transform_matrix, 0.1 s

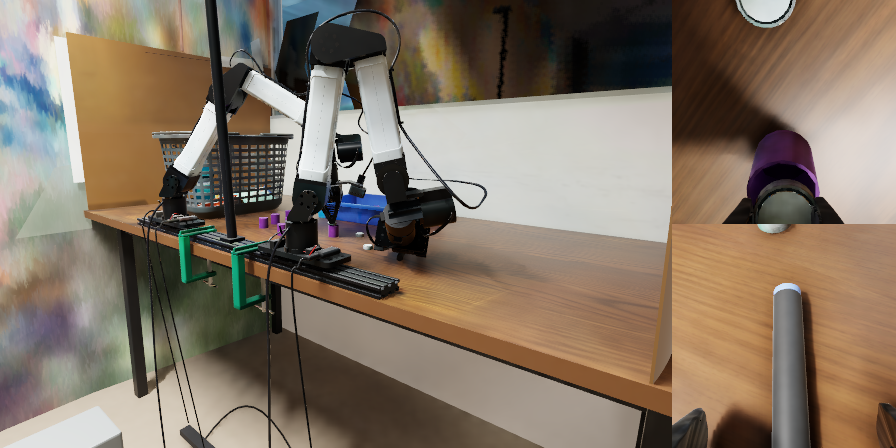R 234 -336 15, 75 39 -54, 42 -91 -7, 62. L 249 -105 52, 7 -9 -99, -82 -58 0, 20. Camera -519 -792 242, 74 64 -20, 66 -75 0
right matrix: 0.515 0.416 0.749 0.234 0.172 -0.907 0.385 -0.336 0.840 -0.070 -0.539 0.015; gripper: 0.062
left matrix: 0.572 -0.817 0.065 0.249 -0.812 -0.576 -0.093 -0.105 0.114 0.000 -0.994 0.052; gripper: 0.020

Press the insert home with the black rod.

right matrix: 0.518 0.419 0.746 0.234 0.169 -0.905 0.391 -0.337 0.839 -0.077 -0.539 0.013
left matrix: 0.574 -0.817 0.064 0.250 -0.811 -0.577 -0.091 -0.104 0.112 0.000 -0.994 0.050; gripper: 0.015
